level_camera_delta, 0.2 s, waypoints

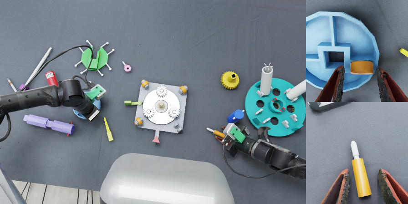R 252 1012 154, -61 64 46, 61 0 79, 32. L -235 997 234, 1 100 1, 75 0 -66, 36. Camera 1027, 0 96 26, 100 0 0

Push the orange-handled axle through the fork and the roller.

R500500500500501500468 L500501500500501500499
